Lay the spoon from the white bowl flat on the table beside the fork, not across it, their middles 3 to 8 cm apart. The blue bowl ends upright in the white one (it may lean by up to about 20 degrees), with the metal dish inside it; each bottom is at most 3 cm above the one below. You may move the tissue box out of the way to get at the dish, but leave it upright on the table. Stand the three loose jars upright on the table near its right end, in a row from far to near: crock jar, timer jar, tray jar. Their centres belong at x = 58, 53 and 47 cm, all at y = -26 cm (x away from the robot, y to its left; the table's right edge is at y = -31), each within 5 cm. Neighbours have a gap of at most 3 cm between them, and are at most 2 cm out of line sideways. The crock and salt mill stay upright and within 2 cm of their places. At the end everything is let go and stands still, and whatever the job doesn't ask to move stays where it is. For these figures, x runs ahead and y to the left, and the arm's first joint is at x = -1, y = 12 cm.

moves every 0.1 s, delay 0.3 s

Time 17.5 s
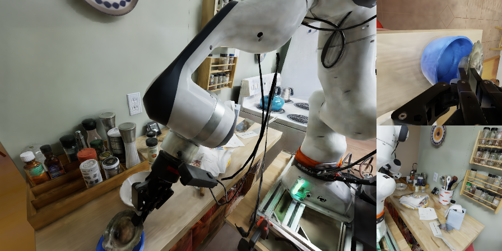C528 R473596303454574450448432447010e573472360

R489524500504501500490
R490519500504501500490
R491515500504501500490
R492513501504501501490
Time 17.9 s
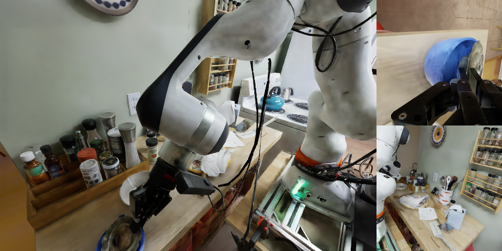C528 R472601302455574450447433448010e569475360

R493512502504501501490
R494512502504501500490
R495511501503500500490
R496509500
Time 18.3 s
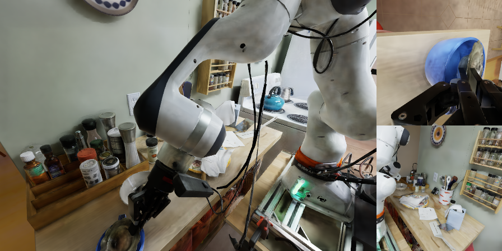C528 R471602301454574450447433448010e567476359

R497506500
R498502501
hold
hold
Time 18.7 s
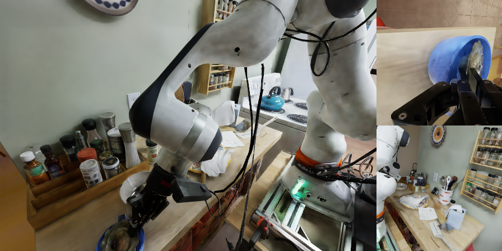C528 R470605301454575453447434446010e565478359

R502499501
R502499501
R502499501
R502499501
R502499501
R502499501
R502499501
R501498500500500500514
R500497498500500500510
R499496498500500500510
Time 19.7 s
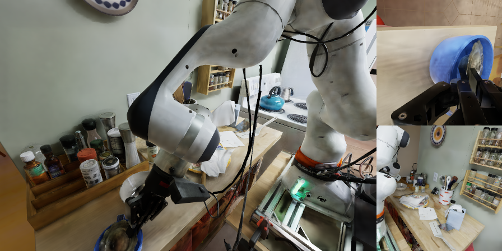C528 R469605302454575453447434446010e565478359

R499495497
R499496497
R499496497
R499496497
